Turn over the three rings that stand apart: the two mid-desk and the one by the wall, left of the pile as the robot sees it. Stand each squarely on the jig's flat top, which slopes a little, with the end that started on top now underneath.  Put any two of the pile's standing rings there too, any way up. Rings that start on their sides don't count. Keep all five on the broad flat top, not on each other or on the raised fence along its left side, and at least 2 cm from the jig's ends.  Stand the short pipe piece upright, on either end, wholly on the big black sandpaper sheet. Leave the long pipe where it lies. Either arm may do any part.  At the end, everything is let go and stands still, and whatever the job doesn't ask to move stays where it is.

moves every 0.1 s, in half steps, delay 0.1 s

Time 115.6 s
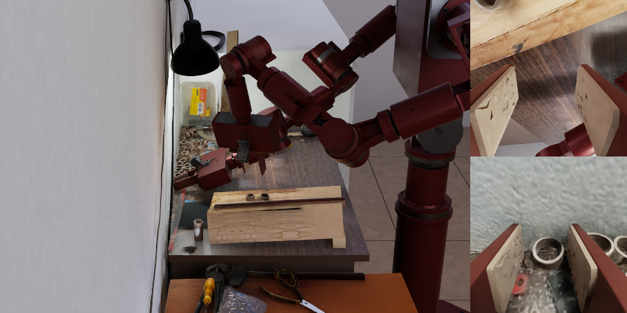C524 R462718703408538501501500600023e575661751 L514689663520594529408508538035e553644602

R500500498500500500492 L502498508526468466500
R500500500500500500492 L502498508526468468500
R500500500500500500492 L502498508524470470500
L502500508522470470500
R512486500 L500500508520474474500
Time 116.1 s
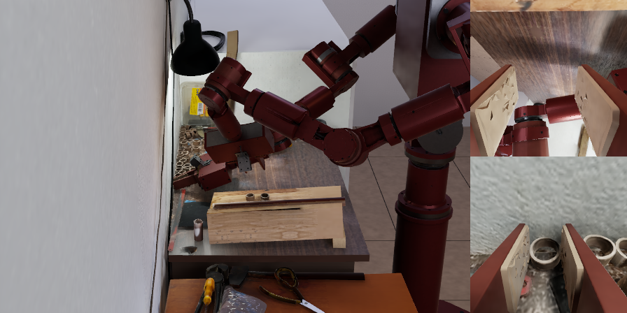C524 R462717702407538500500500600019e575661751 L514688665533575557406530515035e555647598

R526472500496502500490 L500500506516480480500
R532470504480506496490 L502500514508490488500
R534468504470508494490 L504500522
R542466500460512492490 L502498516
R548462494452514490490 L500500504
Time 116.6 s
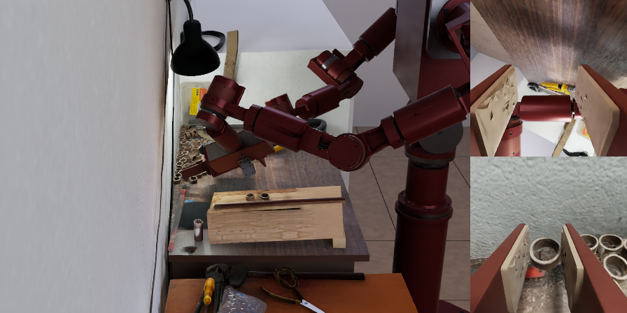C524 R470707702409540497506520598019e582669759 L514689669534565568409541507035e557650597

R554464488450512490490 Le498496488
R558468482448512492490 Le498496488
R558474476448514492490
R558478472450514490490
R560478470448512490490
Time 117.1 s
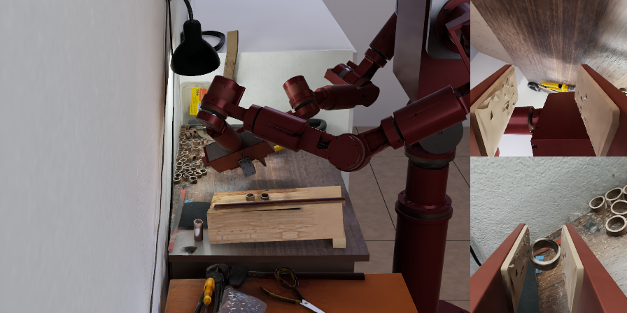C524 R485699696411544488520562576019e595675762 L514689669534565568409541507035e556649596

R560478470448512490490
R560478470450514490490
R560476468448514492490e550510494
R558476468448512492490e548508498
R558478470450512492490
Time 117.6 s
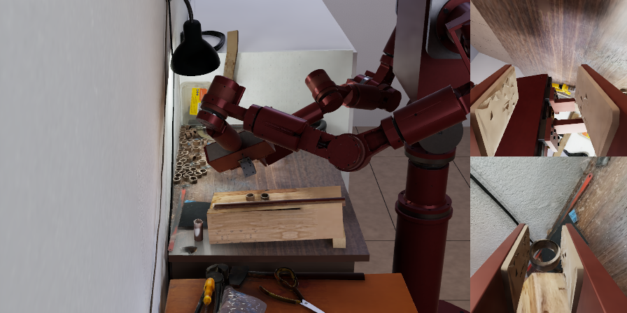C524 R499693689413543478532586539019e608678759 L515689669534565568409541507035e556649596

R556480472454512492490
R552480472456510492490
R542482478464508494490e532502500
R534486482474506494490e518502506
R518492492488502498490 Le498496490
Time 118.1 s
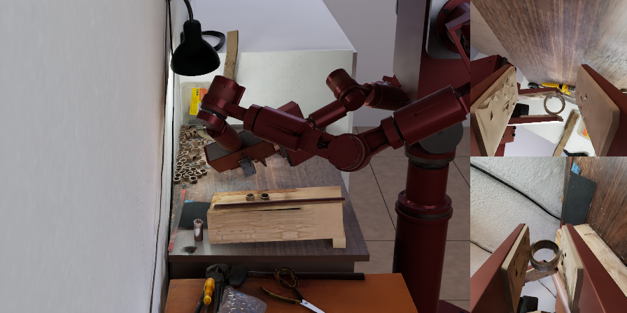C524 R512688682413539470541591500019e621679757 L515689669534565568409541507035e556649596

R504498498 Le498496490
hold
hold
hold
hold
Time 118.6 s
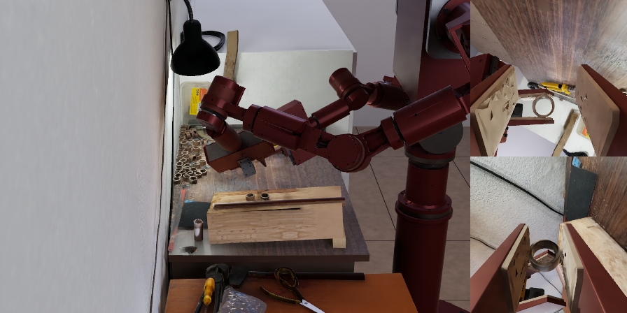C524 R514687681413538469541591497019e622679758 L514689669534565568409541507035e556649595

hold
hold
hold
L504500516
L506500530
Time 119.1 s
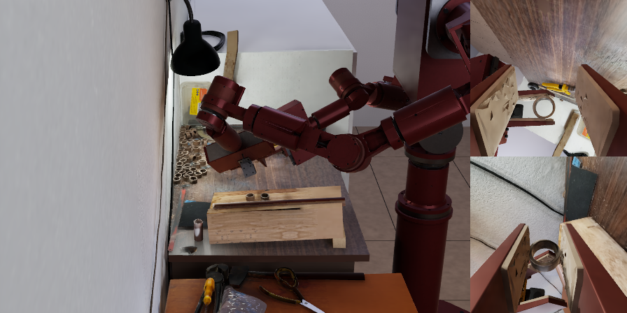C524 R514687681413538469541591497019e621679758 L514689669534565568409541506035e556649596

L506500532
Re478506514 L506500530
Re472506518 L504500522
L502500516
L500500508500500502474
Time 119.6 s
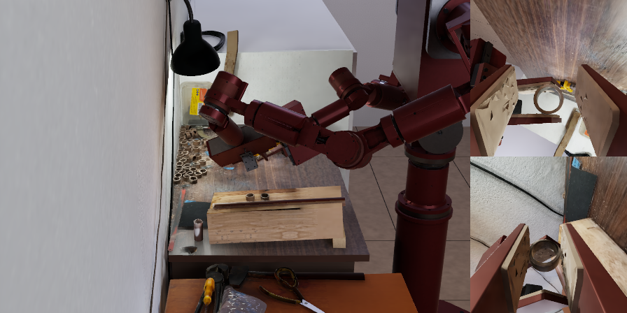C524 R513687682413538469541591497019e619679759 L516688676534565568409541507035e556648599

L500500502500500502474
L500500500500500500491
L500500500500500500491
L500500500500500500491
R502500500500500500514
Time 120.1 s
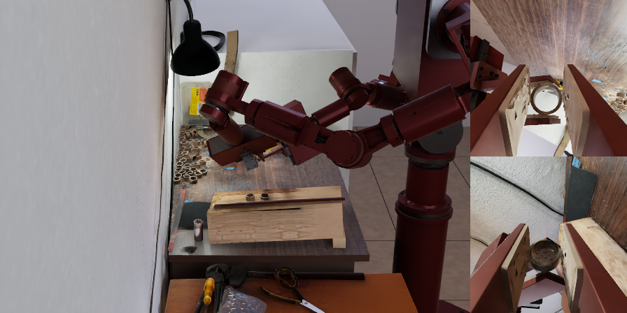C524 R514687681413538469541591497019e619680760 L516689677534565568409541507019e556648600

R502500500500500500510
hold
hold
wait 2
R500502518508500500500 L498500486498502502490
R500502534514498500500 L496500470496504504490
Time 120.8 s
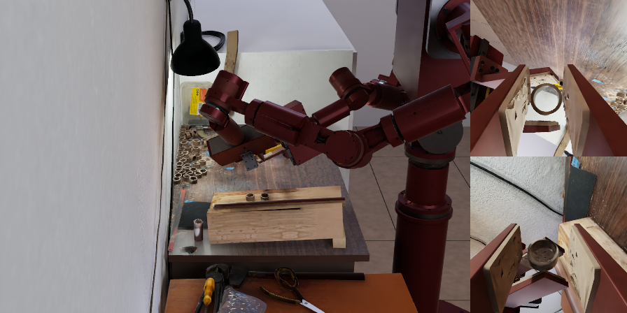C524 R514688682413539469541591498029e618680761 L516689677534565568409541507019e556648599

R494506542526494500500e466510538 L496500470490514514490
R488508544536492502500e452506536 L496500476484522522490
R474510544544490502500 L494500476480526528490
R466516544550490502500 L492500474476530530490
R458518538550488502500 L490500474474532532490e482468502
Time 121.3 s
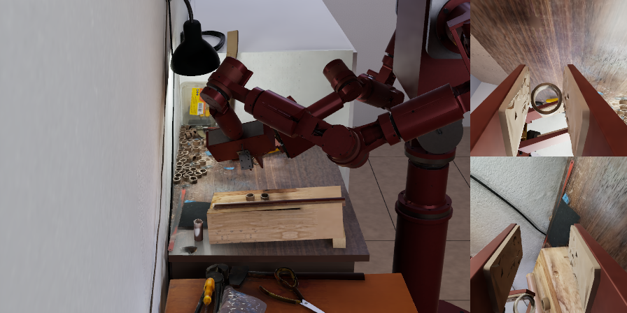C524 R509690694415547478539586534029e607680767 L514689668531581550405524520019e553644599

R454522530550488502500 L488498476474534534490e484472500
R452522528550490502500 L486498474474534534490
R452520528552490502500 L486496474474532534490
R452520528552488502500 L484496476474532534490
R452520528550488502500 L482496476476532532490
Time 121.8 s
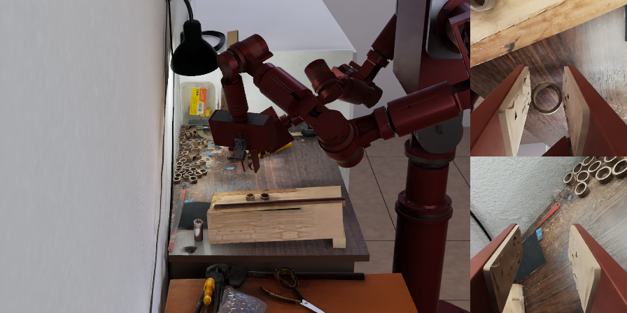C524 R497697702415553494531559574029e592677768 L511689662514597520412503547019e550639600

R452520528550488504500 L482496476476532532490
R452520526552488504500 L480496478474532534490
R454524524552490502500 L480496480474532534490
R454526520550490502500 L480496480474532534490
R462526516542490502500 L478496478474534534490
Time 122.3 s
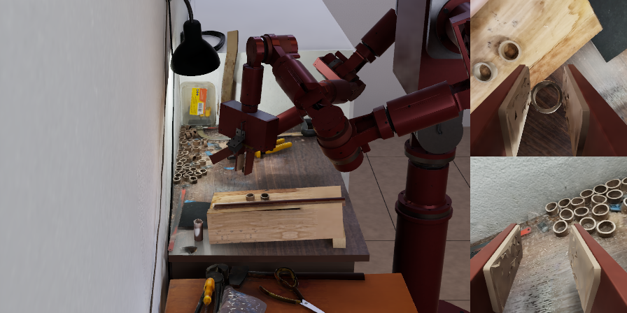C524 R486703708415551508522522595029e582672767 L506688657488599499429493570019e549637599

R468526512536492502500 L478498480474534534490
R474524506524494502500 L480500480474532532490
R480520502512496502500 L480502480474532532490
R486518502e508500484 L482508482476530532490
R488516502e512500484 L486514484478530530490
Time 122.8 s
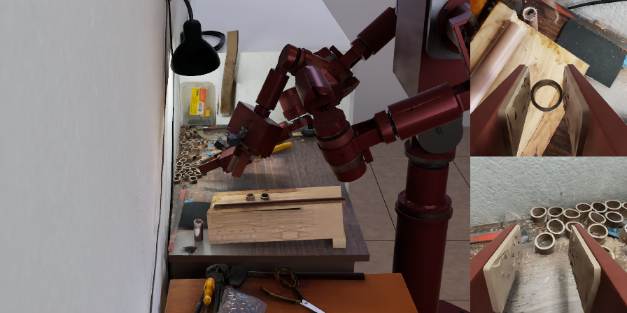C524 R478709711413546515517500599029e578668763 L500687651453586483458495591019e550638596

R492512500 L490516488482524526490
R494508500 L492518492484520520490
L496522496490510510490
L500526496
L502516498e510516496
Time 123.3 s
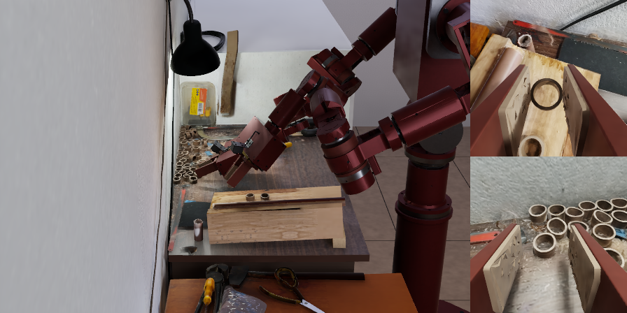C524 R477712711413547515517499599029e579668761 L499692650438576482473501596019e552640592

L502504500e508512498
hold
hold
hold
R494508500 L500512498
R486516500 L500524498500502500490
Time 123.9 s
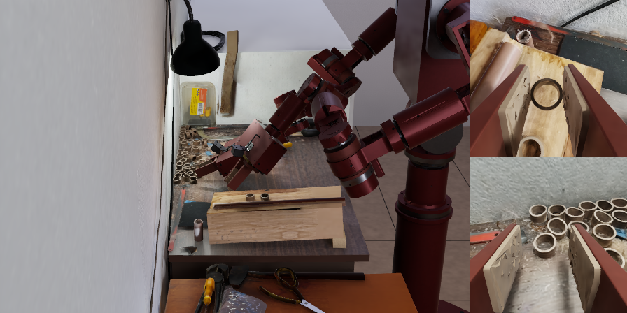C524 R477712711413547515517500599029e578668761 L499693650438576482472501596019e553642592

R484518502 L502526500
R484518502 L502524500
R488514500 L502518500
R490510500 L502514500
R494508500 L500510500
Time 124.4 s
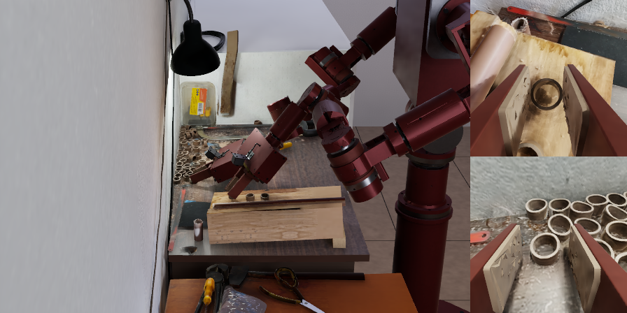C524 R473717712413547515517500599029e577666759 L499699650438576482473501596019e554644592

R496506500 L500508500
R498502500502498500481 L500504500502500500517
R498500500502500500481e508502494 L502502500502500500517
R500500500500500500492e508502494 L500502500500500500506
R500500500500500500492
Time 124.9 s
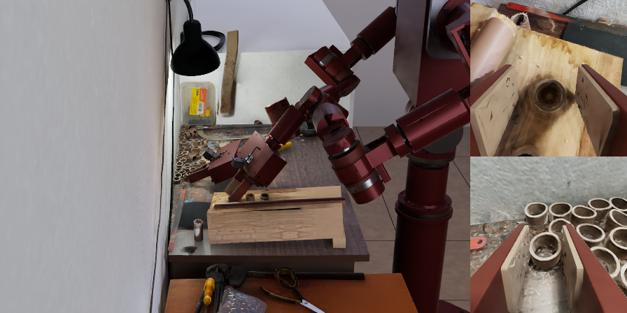C524 R472717711413546515516499599019e577665757 L499700649438577482473501596035e555645591

R500500500500500500492
hold
L498478500500502498500
L496458498500504496500
R510486500500498500490 L486442492502512484500
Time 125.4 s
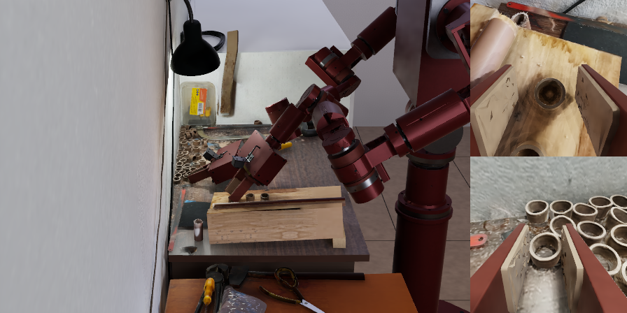C524 R472717712413547515516499599019e578667759 L499697649439577483474501597035e553642589

R522472498 L478438488504518474500e478460470
R534458496500490498490 L452456470506522468500e480458460
R540448492500480498490 L436482456506524464500
R554440488498476498490 L436502454504520466500
R566432480498472496490 L444514460504518470500
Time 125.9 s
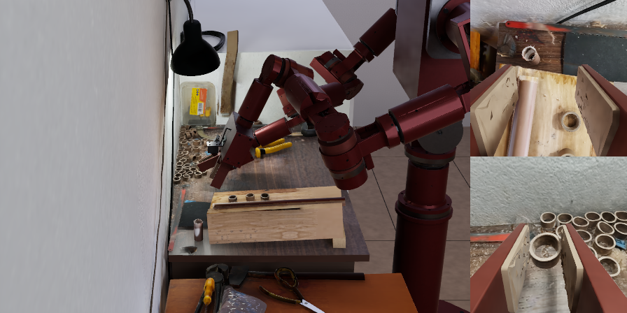C524 R482704709412547503502499600019e582672768 L487689641463593496496502600035e549633583

R578440463498468496490 L460526472504514476500
R584450447496466496490 L472532482504512480500
R588458437498464496490 L486532492502508488500
R588460435498464498490 L494528498
R588460433498466498490e522510502 L498516500
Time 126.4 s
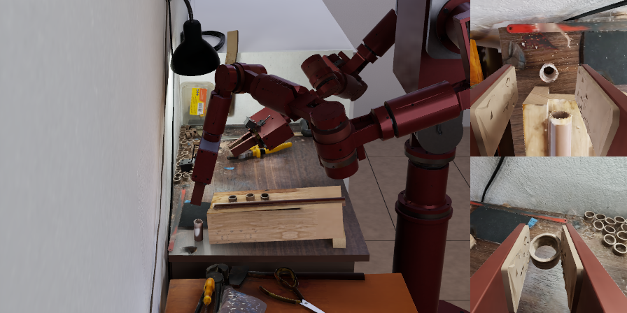C524 R502691696416550477473500596019e586676777 L480695636477597501505500600035e547629583

R588460433498466496490e520508492 L500504500
R585462425498466496490
R579466421498464496490
R555476410498466496490
R529486406498470498490
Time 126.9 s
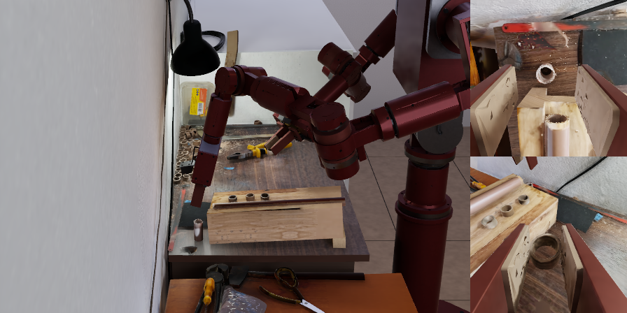C524 R524682673432552449441503581019e586676774 L480696636477597502506500600035e547629584

R515492408498472498490
R507496414498474498490e478480462
R504506426498478498490e486484466
R504514436498482498490
R504524456500486500490
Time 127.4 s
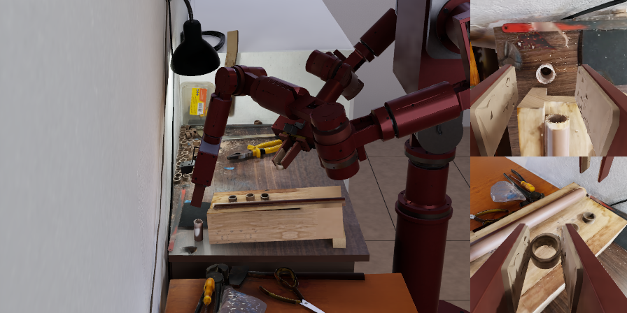C524 R527683652446553434425505566019e581671767 L480696636477597502506500600035e547629584

R504532472500490498490
R504530488500494498490
R502524496
R500514500e518510498
R500504500e516508496
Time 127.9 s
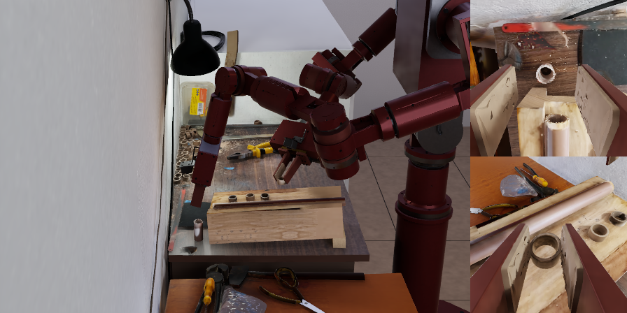C524 R528689649450553432421505562019e580670766 L481696636477597502506500600035e547629584

hold
hold
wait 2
R500512500 L500518498
R500522498 L500538498
R500526498 L500548498500498500500
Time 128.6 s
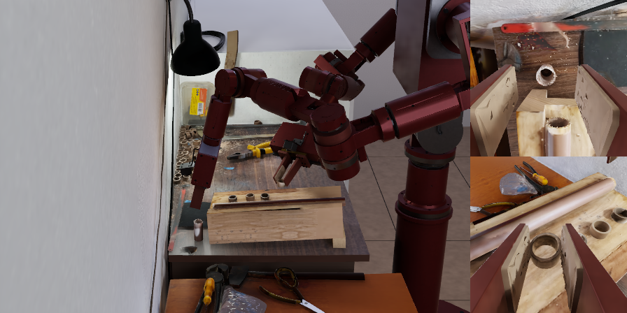C524 R528691648450553431422506562019e582672765 L480699636477597502506500600035e547630584

R500524498498500502490 L500550498
R502518500e522512498 L500544500
R502514500e522510496 L500538500
R500510500 L500528500
R500508500 L502520500
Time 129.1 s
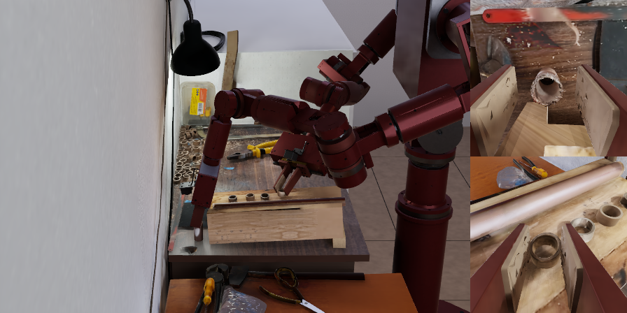C524 R528696648449552431422506562019e586673766 L480711636477597502505500600035e549635586

R500504500500498500514 L502510502500500500474
R502500500500498500513 L500504500500500500474
Re508502496 L500500500500500500491
Re508502494 L500500500500500500491
L500500500500500500491
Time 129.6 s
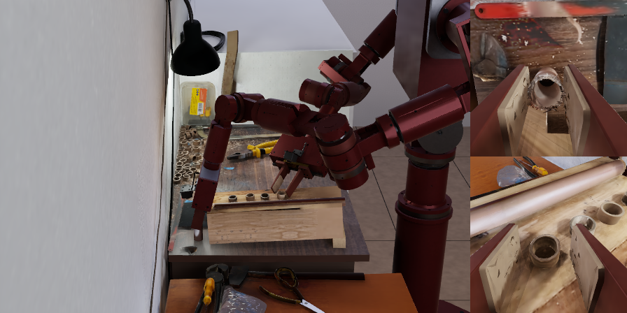C524 R528697648450552431421506561032e586674765 L480712636476597502505500600019e550636586

hold
R498480500500504500500
R496458500500508502500
R494436514500516504500 L498482502
R490426530500524504500 L496464504
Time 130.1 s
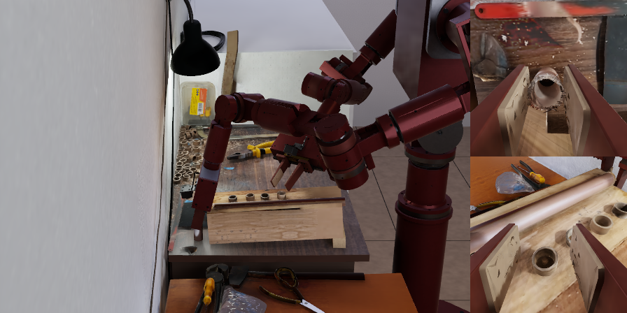C524 R527691649446552433424505565032e588674764 L480712636477597501505500600019e549635587

R492450570500532506500 L494464526500506500490
R493474606500536506500 L494470548500512500490
R485500624500538506500 L496482568500522502490e494496554
R477508628500540506500 L497494578500528502490e498500562
R459528620502540506500 L500504572500526500490
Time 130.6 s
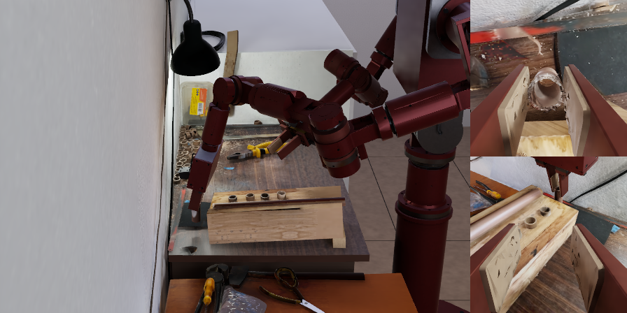C524 R524681672425547453447502585032e599679766 L479704647476597504518500598019e547632594

R443540610500540506500 L498504564500524500490
R433544604500540506500 L498514546500518500490
R429546602502540508500 L500524534500514500490
R433544594502536508500 L500524518500508500490
R437542588502532506500 L502522508
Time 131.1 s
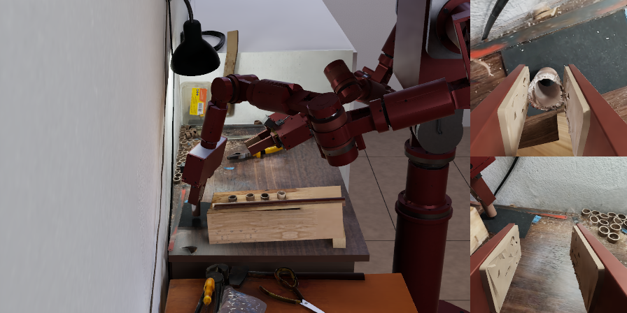C524 R506692702410541487485500599032e607682773 L478709660477597508535501594019e548632606

R441538582500520502500 L502516502
R445536578500508500500 L502510500
R450536566 L500504500500502500516
R452536556 L500502500500502500516
R458534538 L500500500500500500507
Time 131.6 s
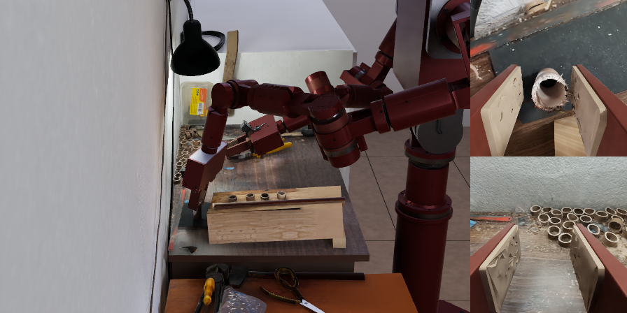C524 R492702721409540495495500600032e604682779 L478711660477597508536501593035e548633607

R462534526
R470530512 L500478500
R476526506 L502458500
R482520502 L502436498
R486516500 L504422496502498502500
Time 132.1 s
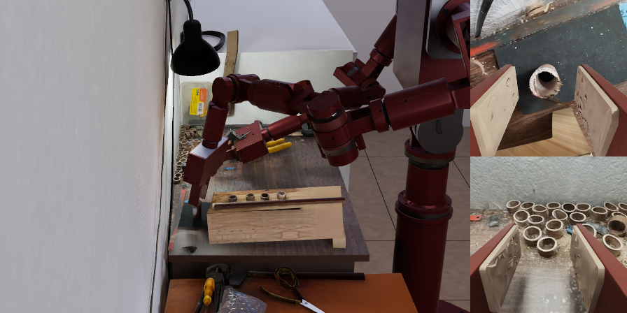C524 R485710724409541496495500600032e599681782 L479704660478597508536501593035e547631603

R492512500 L508416486502498506500
R494506500 L514418476502498508500
R498504500 L518432466502496506500
L522446462502496506500
L520458464502498506500
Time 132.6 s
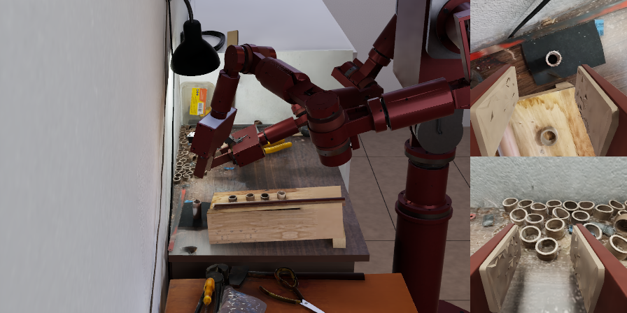C524 R483711724409541496495500600032e598681781 L483686655473596510534500594035e545627592

L518466468
L508482480
L500494494
hold
hold
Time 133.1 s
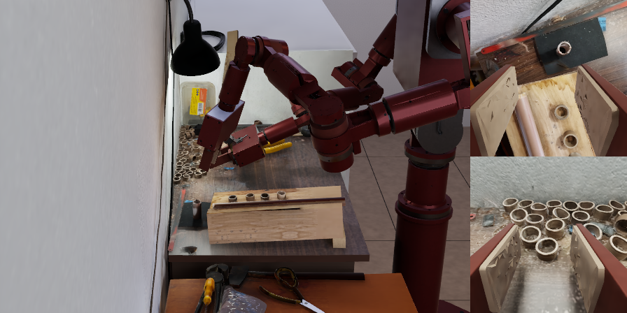C524 R483711724409540496495500600032e598681781 L486680650471595510533500594035e546626584

hold
R492510500
R486518500
R484518500
R486518500
R488514500
R490510500
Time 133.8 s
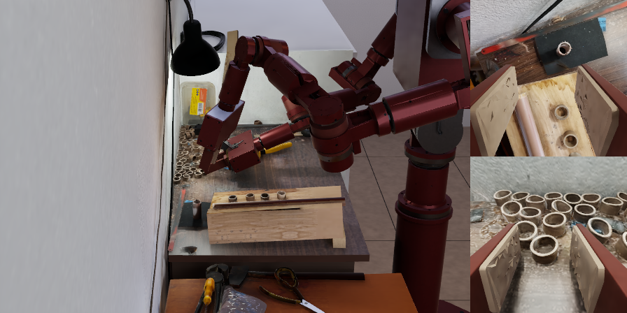C524 R480716725409541496495500600032e596680780 L486680650471595510533500594035e546626584

R492506498
R494504498
R498502500502500500479
R500500500502500500479
R500500500500500500491
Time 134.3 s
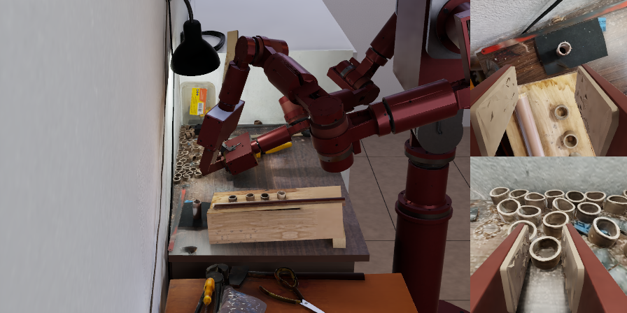C524 R479717724409541496495500600019e595680779 L486680650471595510533500594035e546626584

R500500500500500500492
R500500500500500500492
R514486500
R526470500
R540456502
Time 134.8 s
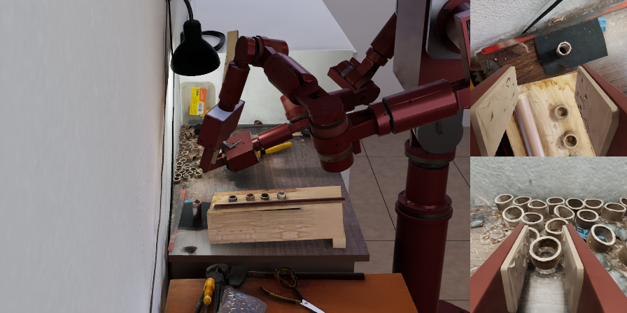C524 R481713724408540496495499600019e597680780 L486680650471595510533500594035e546626584

R550444504
R564436488
R576430471
R576442437e550504446
R571454410e545498422
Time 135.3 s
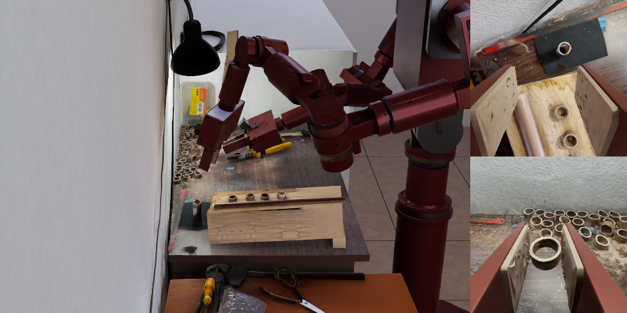C524 R497697718408540496495499600019e605682779 L486680650471595510533500594035e546626584

R567462404498484498490
R561462408498470498490
R563464408498464496490
R567462400498460496490
R567462396498458496490
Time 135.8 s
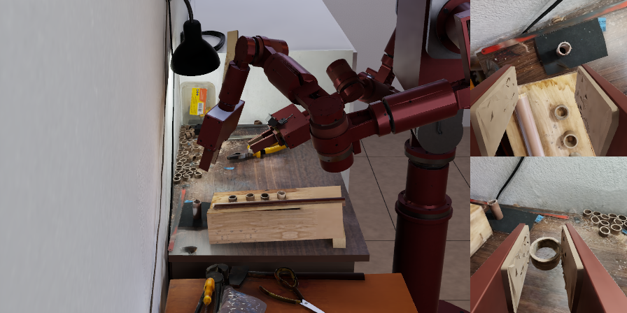C524 R515687692414543472470500595019e609682771 L486680650471595510533500594035e546626584

R567464396498458494490
R557472396498458494490
R549482394498460496490
R541490402498466498490
R535494408498468498490
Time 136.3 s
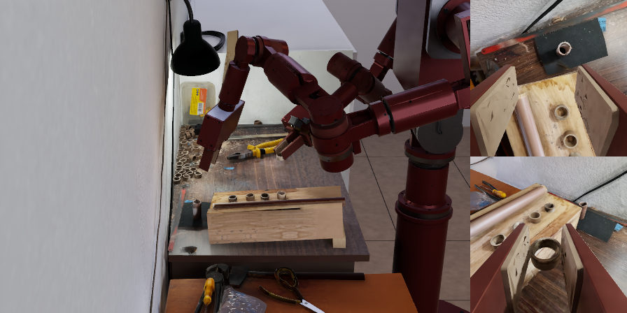C524 R529682667430545445440503580019e601680769 L486680650471595510533500594035e546626584

R529502420500472496490
R524508432500476496490
R520522452500480498490
R516532468498486500490
R508534484500492500490
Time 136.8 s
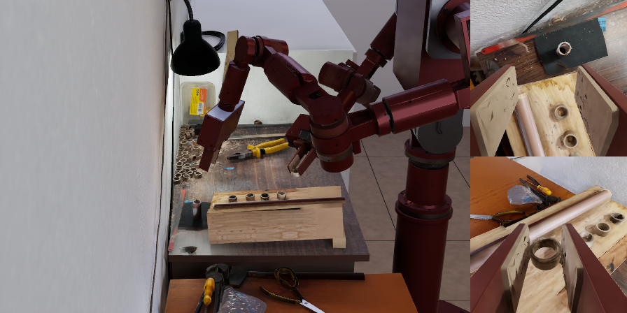C524 R536685649445546430423505564019e593676765 L486680650471595510533500594035e546626584

R504528494
R502514500
R502504500
R500502500
hold
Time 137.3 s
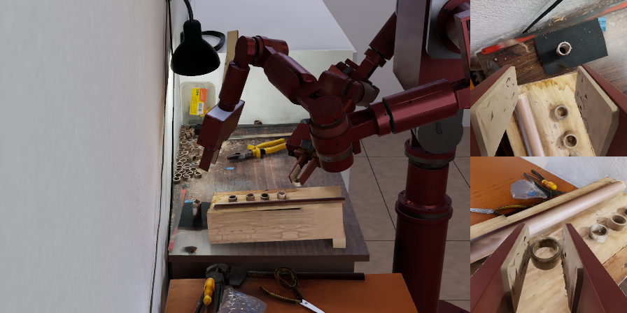C524 R536689648447546429422505562019e593677766 L486680650471595510533500594035e546626584

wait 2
R500512500
R500522502498500498490
R500524502
R502522502
R502518500
R502516500e520506498
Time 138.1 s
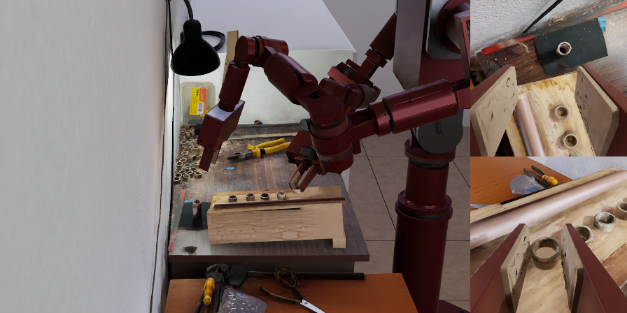C524 R537694648447546429421506562019e594677767 L486680650471595510533500594035e546626584

R500510500e520506496
R500508500
R500504500500500500518
R500502500500500500518
R500500500500500500506
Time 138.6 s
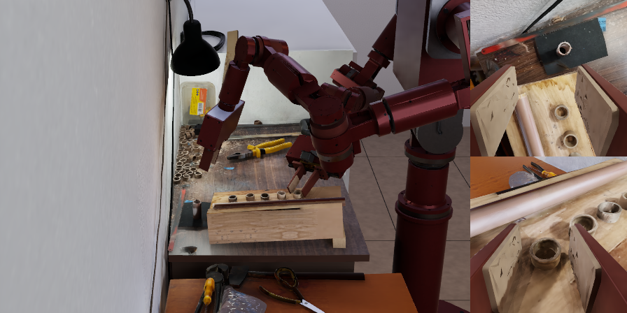C524 R537696648447546429422506562033e596678767 L486680650471595510533500594035e546626584

hold
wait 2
R498482500
R496464500
R494448506500506500500
R492440512502514500500
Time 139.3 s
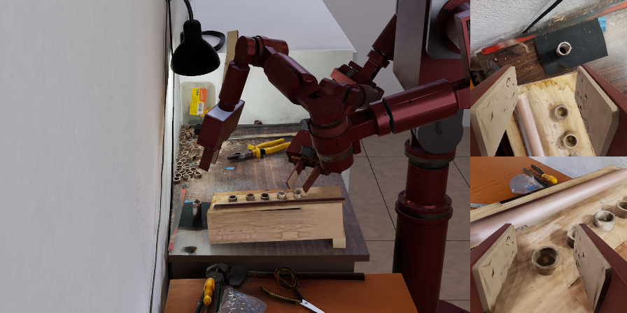C524 R536692648447547429422506562036e597678766 L486680650471595510533500594035e546626584

R484444536504524500500e532500470
R480452560504530500500
R480472570506530500500
R482488570506528502500
R484494564504524502500
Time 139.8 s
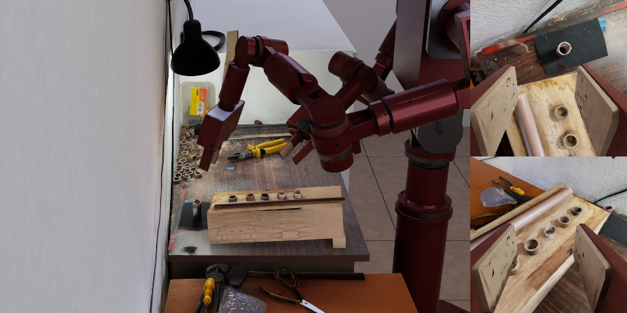C524 R532680661432549445438502579036e603678761 L486680650471595510533500594035e546626584

R486494558504522500500e508504508
R488494550502518500500e498502508
R490496542502514500500
R494498524502508500500
R498500506
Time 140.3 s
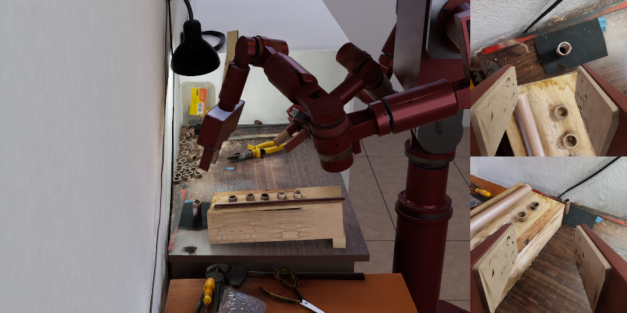C524 R528678674424550459453500588036e606679762 L486680650471595510533500594035e546626584

hold
hold
hold
hold
hold
